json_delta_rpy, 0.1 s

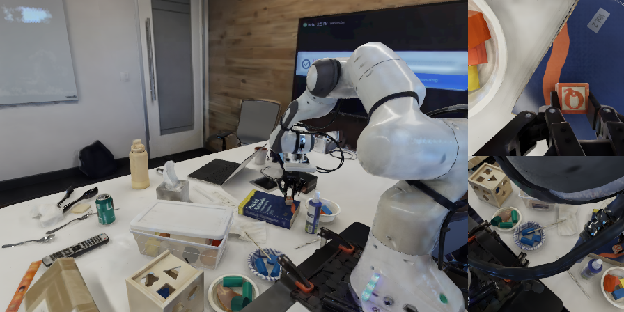R 513 -357 77, -14 15 -98, 61 79 3, 30. Camera -93 563 667, 69 -64 -35, -67 -74 4

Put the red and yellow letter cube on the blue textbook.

{"arm": {"grip": 0.00}}
